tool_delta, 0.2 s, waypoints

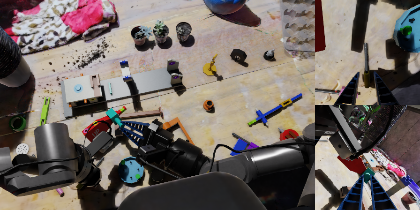R -94 730 175, -87 13 47, 31 -59 74, 13. L -206 801 51, 0 100 -1, 79 0 -61, 29. Camera 841, 0 95 31, 100 0 0

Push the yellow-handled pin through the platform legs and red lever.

R500500500500500500487 L500500508500500500499
